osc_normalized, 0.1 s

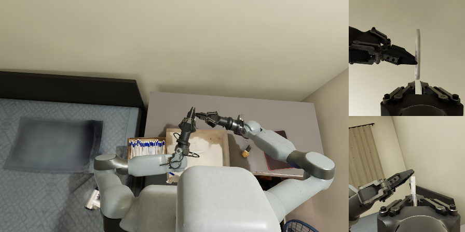R 466 -63 303, 21 98 7, 95 -19 -24, 9. L 476 -44 354, 92 -27 27, 33 91 -24, 13. Camera 68 44 1289, 36 1 -93, 4 -100 1

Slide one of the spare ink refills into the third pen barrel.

[0.000, 0.000, 0.000, 0.000, 0.000, 0.000, 1.00, -0.067, 0.034, 0.025, 0.000, 0.000, 0.000, 0.71]
